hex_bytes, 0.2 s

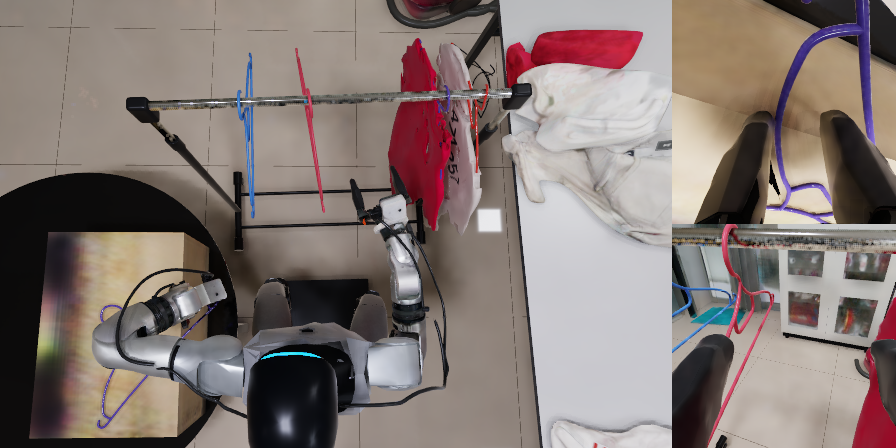R 107 955 270, -32 9 94, 95 2 32, 77. L -313 1139 6, -23 97 -9, 42 1 -91, 23. Camera 1863, 3 98 18, 100 -3 0

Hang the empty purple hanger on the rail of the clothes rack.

8008008008008008000008468E27F77F97F5926B62
